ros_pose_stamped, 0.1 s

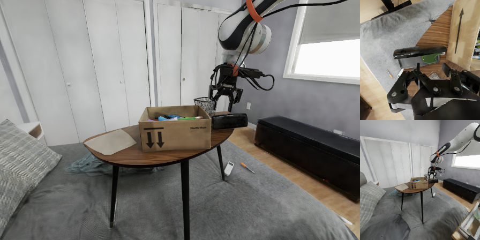R 607 54 84, 4 15 -99, 45 88 15, 66. Camera 121 552 261, 82 -48 -31, -52 -86 -3
pose: {position: {x: 0.6067, y: 0.0541, z: 0.0845}, orientation: {x: 0.229, y: 0.970, z: 0.079, w: 0.000}}
gripper: {position: 0.0658}

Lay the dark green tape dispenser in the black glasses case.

pose: {position: {x: 0.6108, y: 0.0574, z: 0.0843}, orientation: {x: 0.243, y: 0.966, z: 0.086, w: -0.018}}
gripper: {position: 0.0652}
